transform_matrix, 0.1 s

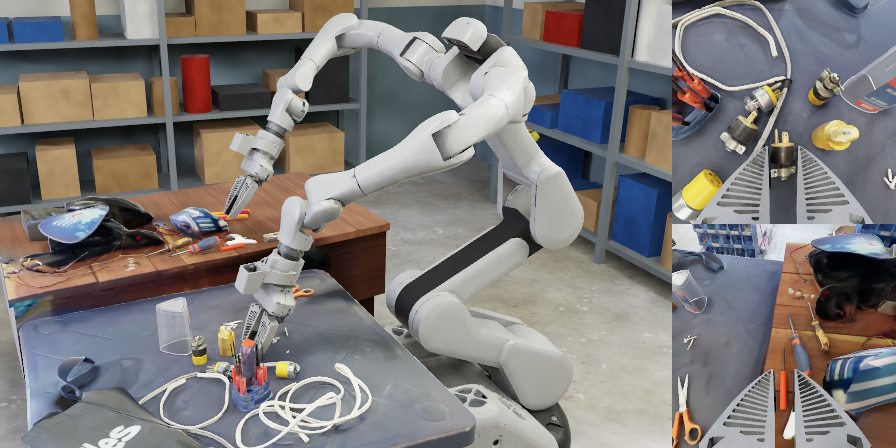R 573 -261 183, 56 14 -82, 23 -97 -1, 24. L 653 235 27, 36 -6 -93, 22 -97 15, 34. Camera 989 1682 864, -33 -88 -34, -94 35 0
right matrix: 0.799 0.231 0.555 0.573 0.186 -0.973 0.138 -0.261 0.572 -0.007 -0.820 0.183; gripper: 0.024
left matrix: 0.906 0.216 0.363 0.653 0.253 -0.966 -0.059 0.235 0.338 0.145 -0.930 0.027; gripper: 0.034

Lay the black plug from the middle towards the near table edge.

right matrix: 0.799 0.231 0.555 0.573 0.186 -0.973 0.137 -0.261 0.571 -0.006 -0.821 0.183; gripper: 0.025
left gripper: 0.028
